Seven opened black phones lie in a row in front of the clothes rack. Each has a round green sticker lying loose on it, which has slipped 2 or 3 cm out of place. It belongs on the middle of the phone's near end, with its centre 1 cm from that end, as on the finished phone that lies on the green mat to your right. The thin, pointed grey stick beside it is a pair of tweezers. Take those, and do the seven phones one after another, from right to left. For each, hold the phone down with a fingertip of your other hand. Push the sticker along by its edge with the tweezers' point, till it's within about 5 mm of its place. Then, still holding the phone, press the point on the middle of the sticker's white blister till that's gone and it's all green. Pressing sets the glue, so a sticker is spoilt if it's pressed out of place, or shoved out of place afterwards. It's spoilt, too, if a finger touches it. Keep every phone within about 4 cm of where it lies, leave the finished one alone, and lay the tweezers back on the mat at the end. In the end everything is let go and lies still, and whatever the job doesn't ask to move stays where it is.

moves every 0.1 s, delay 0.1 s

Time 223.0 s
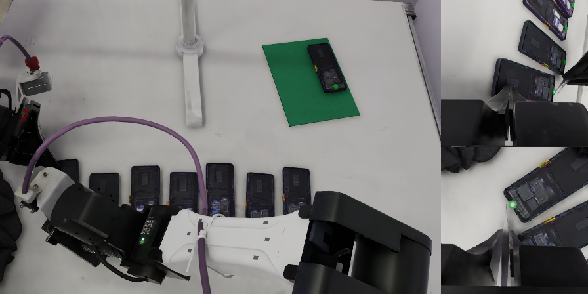C563 R457673293433569526541506591008 L446674324588546487524434429000

R497497501
R497497501
R498498501
hold
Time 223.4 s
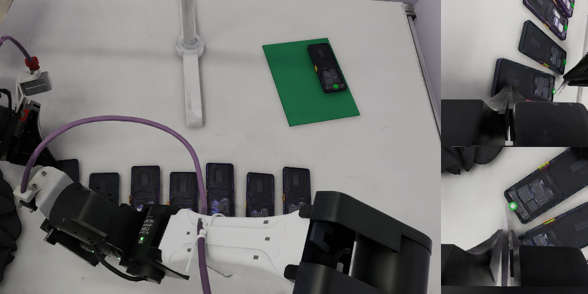C563 R457672294432569526541506591008 L446674324588546487524434429000

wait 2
R501501501502498499493
R501501501504496498493
R501501503507493497493
R502501503509491497493
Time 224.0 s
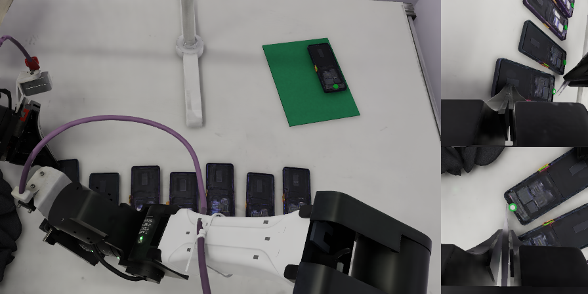C563 R457672294432569526539504592008 L446674324588546487524434429000

R502500505510490496493
R502500505511489496493
R501500504510490496493
R501499504510491497493
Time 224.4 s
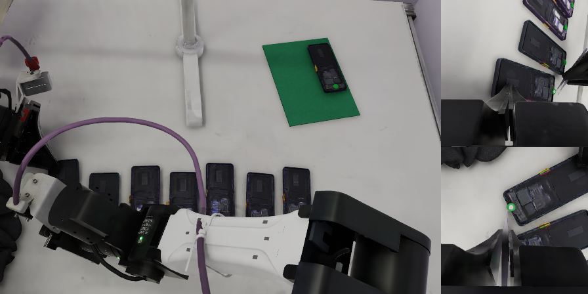C563 R457672294432569525530495595008 L446674324588546487524434429000

R501499504508494498493
R501499505507495498493
R501499504505497499493
R500499504504499499493
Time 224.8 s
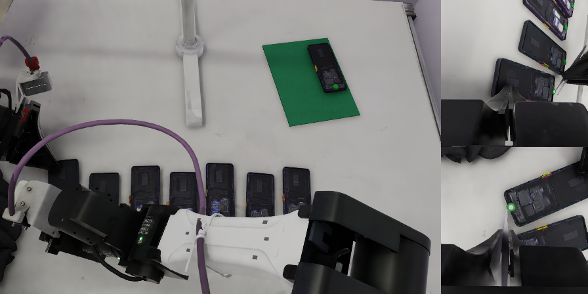C563 R457672294432569524523489597008 L446674324588546487524434429000

R500499503
R500499503
R500499504
R500499504
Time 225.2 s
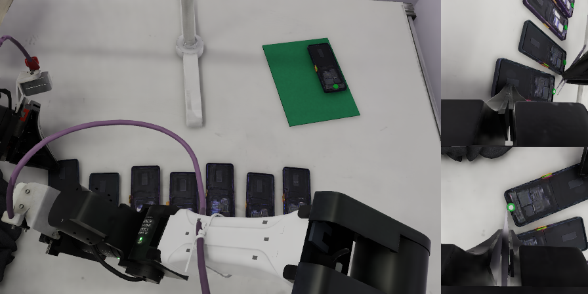C563 R457672294432569524522488597008 L446674324588546487524434429000

R500499504
R500499503
R500499502
R500499502
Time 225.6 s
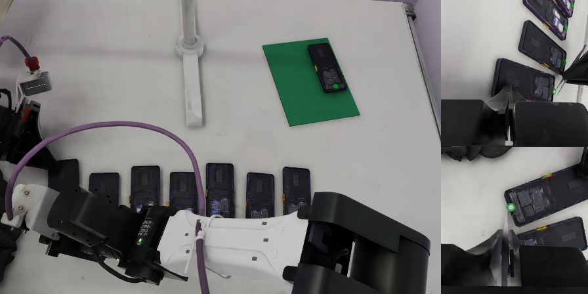C563 R457672294432569525522487597008 L446674324588546487524434429000

R500498502
R500499502
R500499502
R499501498495504502493
R499502494490508503493
R498502492487512504493
R497502490485513505493
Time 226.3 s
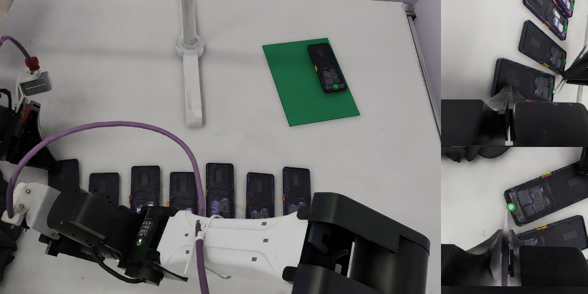C563 R457672294433569525525489596008 L446674324588546487524434429000

R497501490486511505493
R497500490488508504493
R496495491491505505493
R495490491492503505493
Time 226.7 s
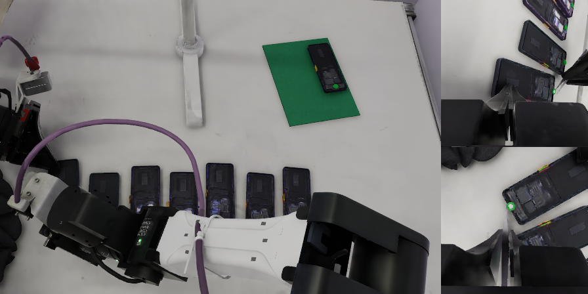C563 R457673294433570527536498593008 L446674324588546487524434429000

R493485494496503509493
R491480496499503512493
R490479497499505516493
R490478500498508520493
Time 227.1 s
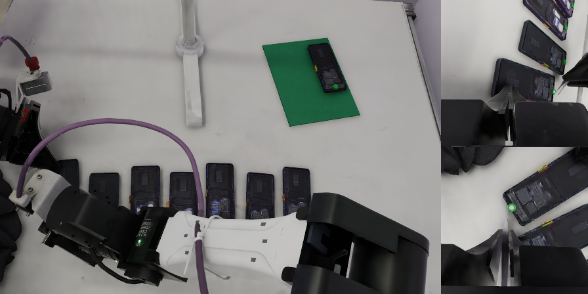C563 R456672294432568529540502592008 L446674325588546487524434429000

R494481499497509519493
R495484497495508518493
R496486495496505513493
R497490494496502510493
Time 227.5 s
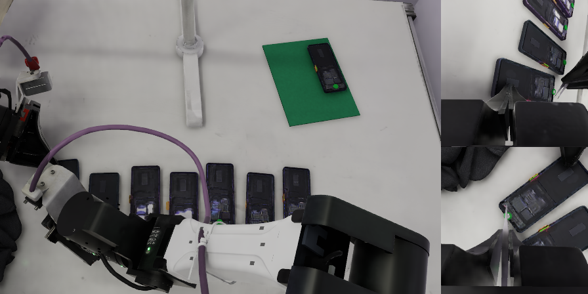C563 R455671296428559536548506587008 L446674325588546487524434429000

R499494492496500506493
R502500491496499503493
R504504490496498501493
R505507490496498500493
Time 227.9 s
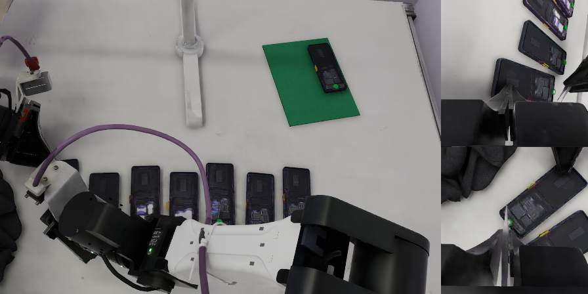C563 R453669297426556538550509586008 L446674325588546487524434429000

R505506490496498501493
R505506489496498501493
R505506489496498501493
R505507489496498500493
R505507490496498500493
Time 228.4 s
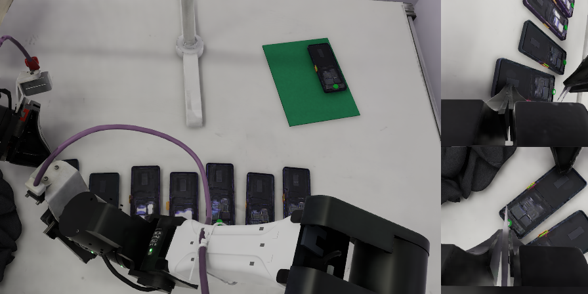C563 R453669297426555538551509586008 L446674325588546487524434429000

R505507490496498500493
R504505491496497500493
R501502492497497501493
R498497494498497502493
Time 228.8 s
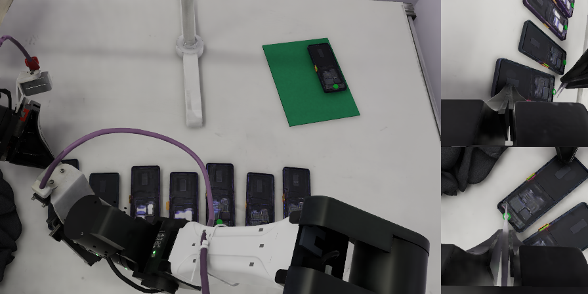C563 R455672296427557537551510585008 L446674325588546487524434429000

R498496496
R498496498
R499496499
R500496500
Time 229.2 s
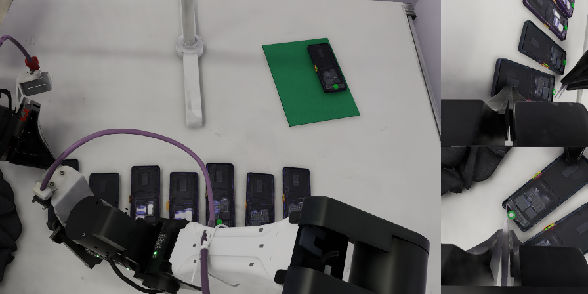C563 R455672295425557534549512586008 L446674325588546487524434429000

R500497501
R500497501
R500496501
R500496501
R500497501
hold
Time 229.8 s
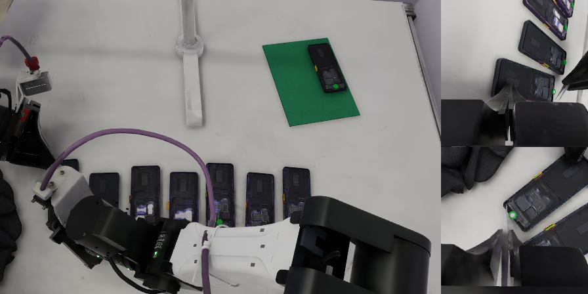C563 R455671295425556534549513586008 L446674325588546487524434429000

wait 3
R500502499496503501493
R499503497491506503493
R499504497491506503493
R500505498493504502493
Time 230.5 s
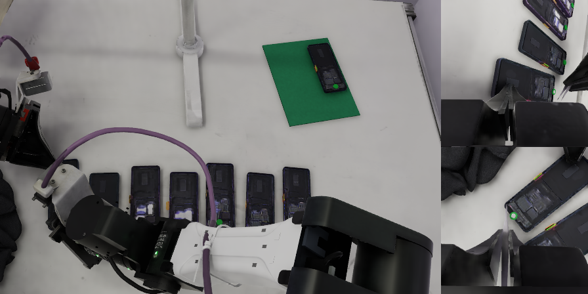C563 R454670294425556534550516585008 L446674325588546487524434429000

R500506498496502500493
R500506499
R500506498
R500506499
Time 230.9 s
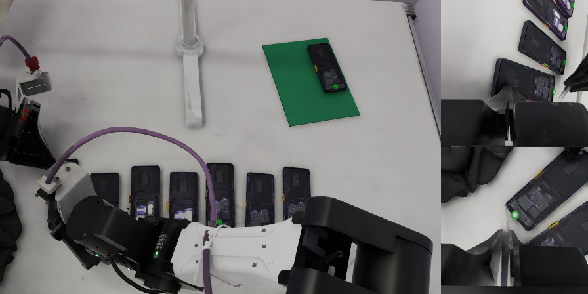C563 R454671294425556534552520583008 L446674325588546487524434429000

R500506499
R500506499
R500506499
R500506499
R500505499
R500505499
R500505499
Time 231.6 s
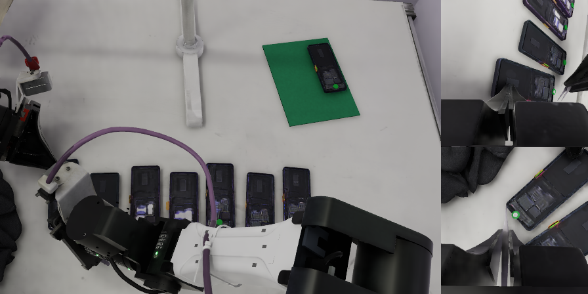C563 R454671294424556534552521583008 L446674325588546487524434429000

R501505500
R501505500
R500504500
hold
hold
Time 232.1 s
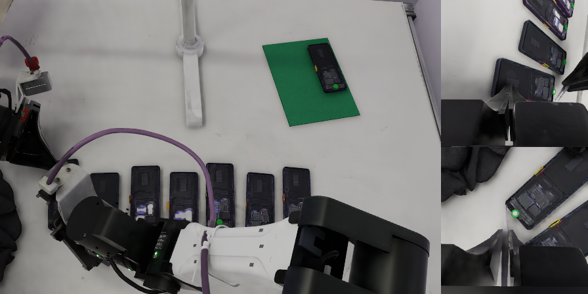C563 R455672294425557533552520583008 L446674325588546487524434429000

hold
R499498501
R499498501
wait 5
R500500500
R500502500
R501503500500500499493
R501504500
R501504500
R501503500
R501503500
R501502500
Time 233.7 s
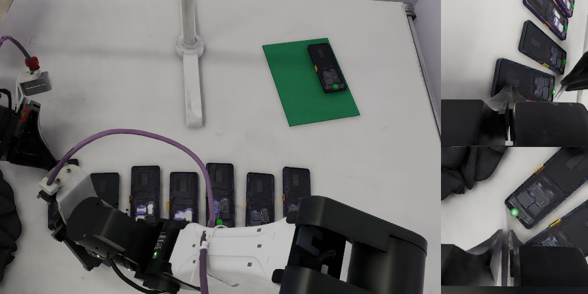C563 R455673294425557533552520583008 L446674325588546487524434429000

hold
R501502500
R501502500
R500502500
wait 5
R501502501502498498493
R502502502505496497493
R503502503510493495493
R503502503513491494493
R504502504515489493493
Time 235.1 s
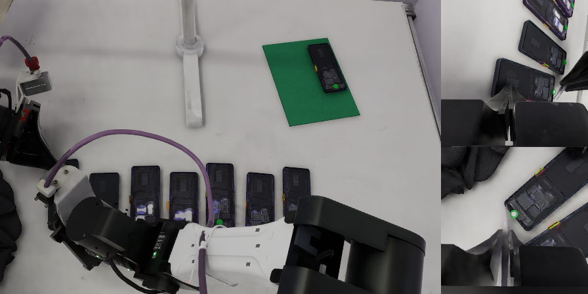C563 R454673294425557533550516585008 L446674325588546487524434429000

R505503506516489492493
R505502506514490493493
R504502505513491493493
R504502504510493494493
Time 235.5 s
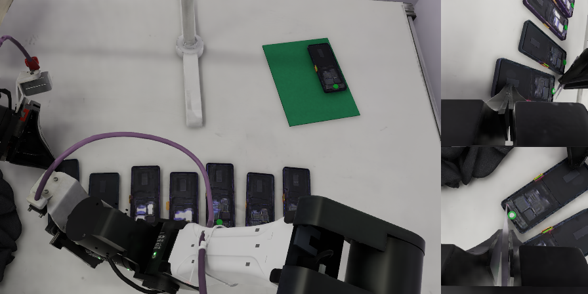C563 R455673295425557533542503590008 L446674325588546487524434429000

R503502502508494495493
R503502502506496496493
R503502501504497497493
R503502501502498498493
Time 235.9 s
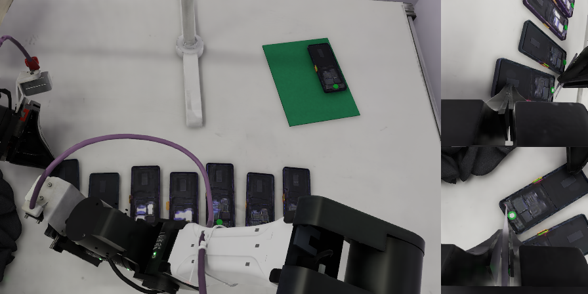C563 R455673296425557533538496592008 L446674325588546487524434429000

R503502501
R503502500
R503502499
R502502499
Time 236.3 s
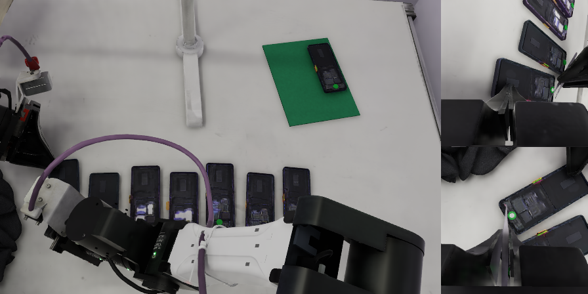C563 R455673296425557533537494593008 L446674325588546487524434429000

R502502499
R502502499
R502502499
R502502498
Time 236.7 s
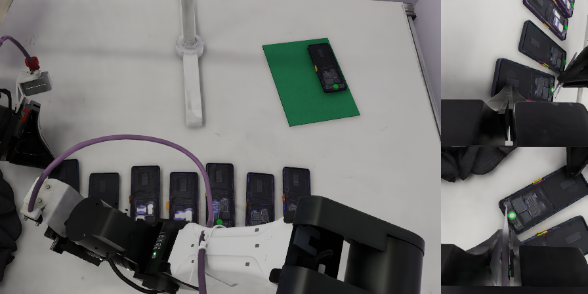C563 R455673296425557533536494593008 L446674325588546487524434429000

R502502498
R502502498
R502502499
R500501498495503501493
R499501496491506504493
R498495497491506505493
R497489498493505505493
R498485498495503503493
R499481499495502500493
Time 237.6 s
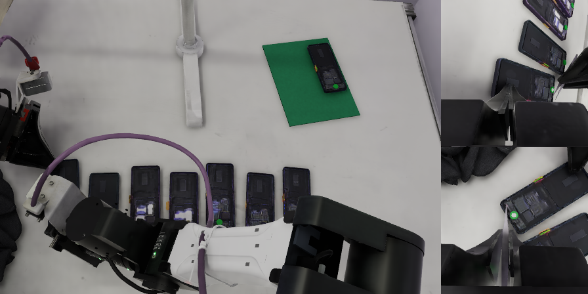C563 R455673295425557533540499592008 L446674325588546487524434429000

R502479498494501497493
R503477499493501495493
R505477499493501495493
R505478501493501495493
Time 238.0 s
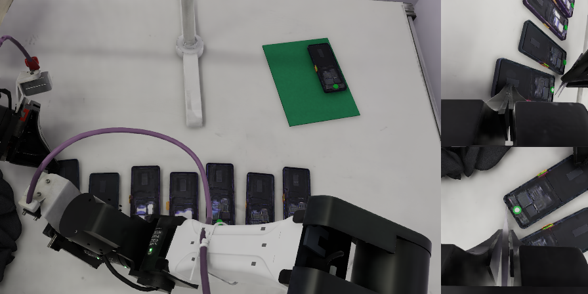C563 R456672294428563529539502592008 L446674325588546487524434429000

R503478506498499495493
R498476512504497497493
R496477515509495496493
R495479517512492496493
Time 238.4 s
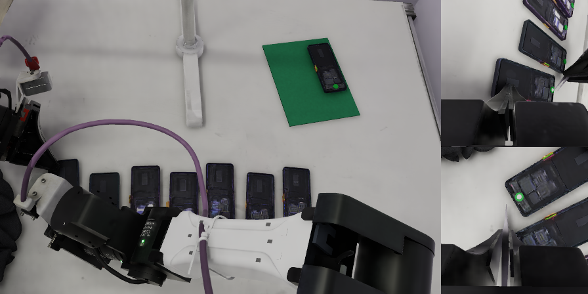C563 R459673292436572525537501593008 L446674325588546487524434429000

R494481516510494498493
R493486515508497500493
R494488513505500502493
R493488513504501503493
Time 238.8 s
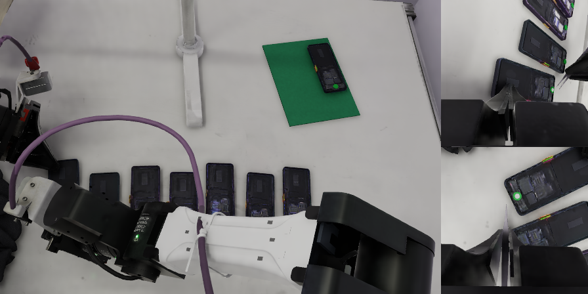C563 R460672293438575524529494595008 L446674325588546487524434429000

R491487513504502504493
R490486513504502505493
R490486513504502505493
R489486513504502505493
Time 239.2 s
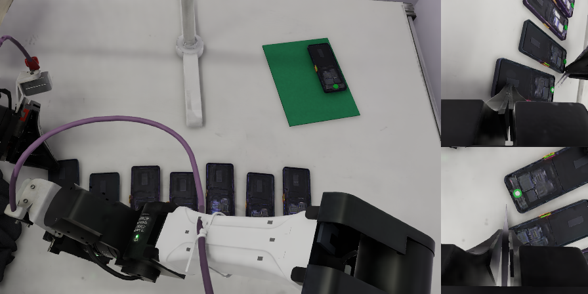C563 R461673293439576524528493596008 L446674325588546487524434429000

R490486513503503505493
R492489511503502505493
R495494507502502503493
R497497502
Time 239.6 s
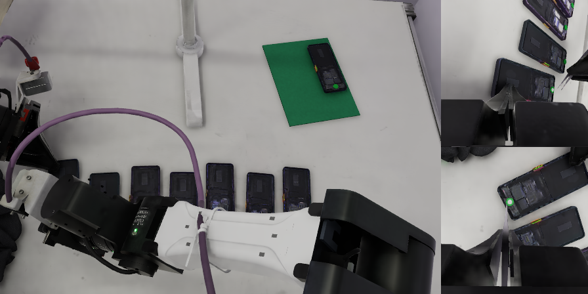C563 R459670296437573526530492595008 L446674325588546487524434429000

R498499500
hold
R499500498
R499500498
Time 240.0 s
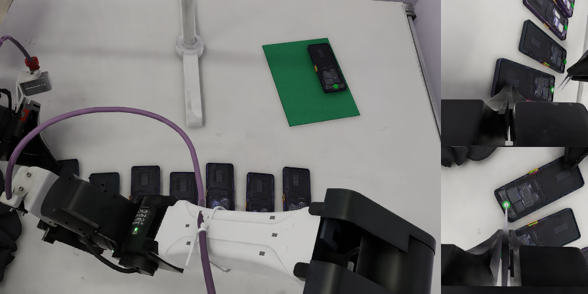C563 R458669297436572528531491595008 L446674325588546487524434429000

R500501498
R500501498
R500501498
R500501498
R500501498
R500501498
R499502499499501500493
R499502499498502501493
R499503500497502500493
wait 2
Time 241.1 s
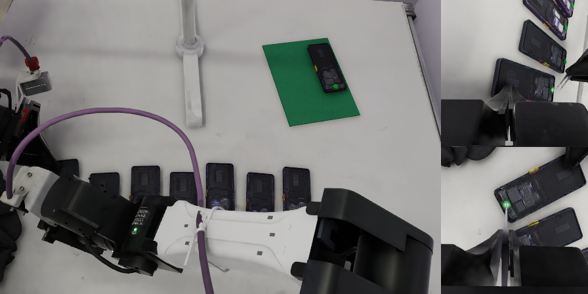C563 R458670297437572528532492594008 L446674325588546487524434429000

hold
hold
hold
hold
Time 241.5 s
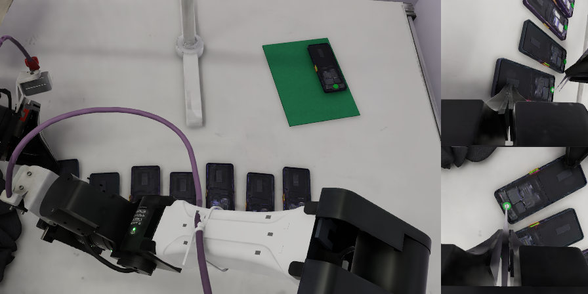C563 R458670297437572528533493594008 L446674325588546487524434429000

R501501499
R502502499
R502502499
R502502499
R502501499
hold
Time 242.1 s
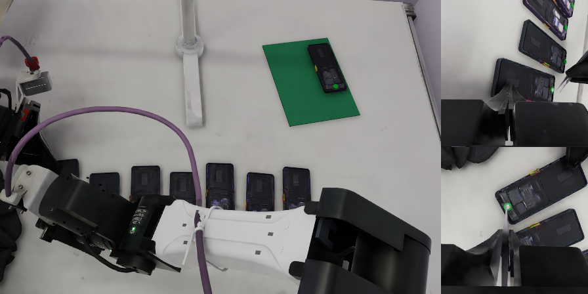C563 R457670297437572527533493594008 L446674325588546487524434429000

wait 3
R501501501502499499493
R501502502503498498493
R502505501502498498493
R502508501502498497493
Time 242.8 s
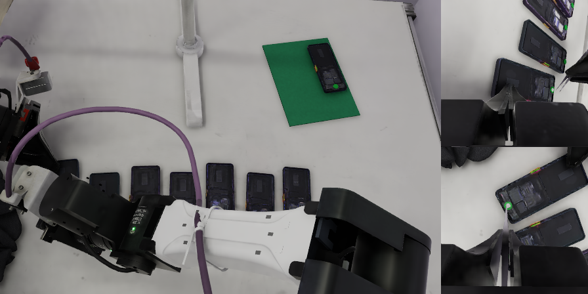C563 R458670297437573527532493594008 L446674325588546487524434429000

R502509501502498497493
R502508501501499498493
R501505501
R501504501
